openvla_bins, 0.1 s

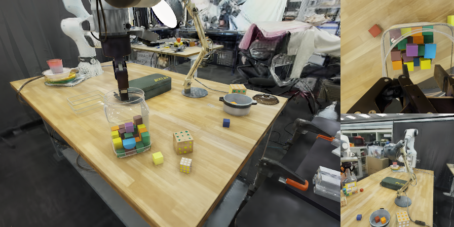R -139 -59 531, 3 87 49, 32 45 -83, 42. Camera 395, -2 -87 -49

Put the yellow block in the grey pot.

129 117 120 128 131 131 122
